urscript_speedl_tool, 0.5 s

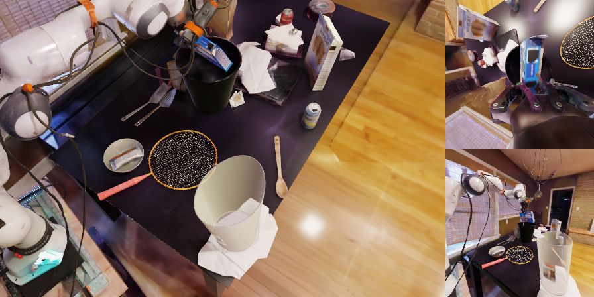R -91 734 917, 28 89 37, -59 46 -66, 41. Camera 1174, 0 85 53, 100 0 0

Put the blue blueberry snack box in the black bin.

speedl(in_tool([-0.042, -0.014, 0.022, 0.03, -0.01, -0.04]), a=5)
rq_move(139)
